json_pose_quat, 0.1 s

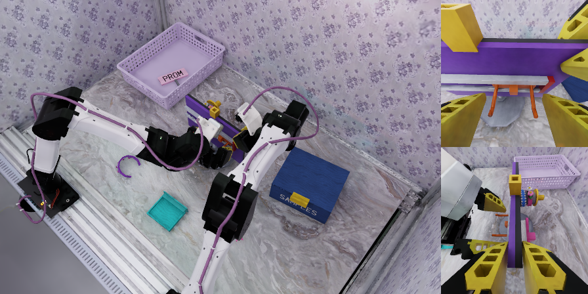R 443 -89 177, -1 78 -62, 100 0 -1, 18. L 405 -31 129, 88 -1 -48, 0 -100 2, 83. Camera -68 -481 1057, 42 38 -82, 67 -74 -1
{"right": {"position": [0.443, -0.089, 0.177], "rotation": [0.312, -0.639, -0.634, -0.305], "gripper": 0.018}, "left": {"position": [0.405, -0.031, 0.129], "rotation": [0.009, 0.861, 0.005, 0.509], "gripper": 0.083}}

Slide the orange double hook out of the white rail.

{"left": {"gripper": 0.082}}
